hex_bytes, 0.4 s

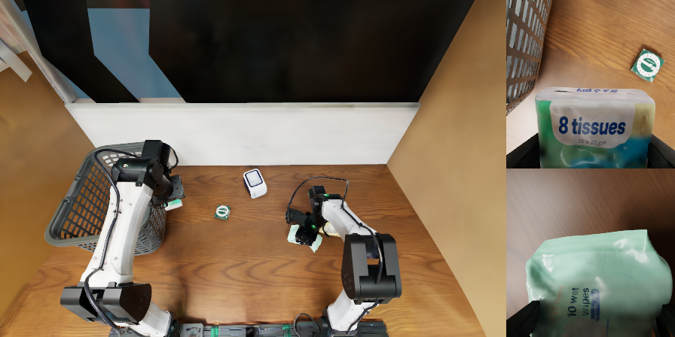R 197 785 348, -24 97 -1, 47 13 87, 63. L -259 559 379, -8 93 37, 94 -6 35, 51. Camera 871, 1 74 67, 100 -1 0

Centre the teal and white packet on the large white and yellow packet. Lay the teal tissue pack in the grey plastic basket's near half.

6E890471C8297EE8AF63D92E56576584889F711836
